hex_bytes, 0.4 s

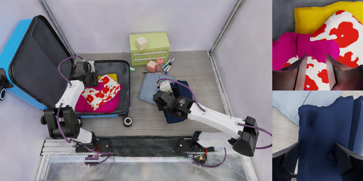R 151 781 377, 1 66 75, 93 -28 23, 74. L -306 814 528, 0 79 62, 100 0 0, 36. Camera 951, -3 87 50, 100 4 0

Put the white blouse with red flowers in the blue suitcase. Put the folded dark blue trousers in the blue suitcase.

9AE6567BE8E68666919C78607FE6988208467DE97A
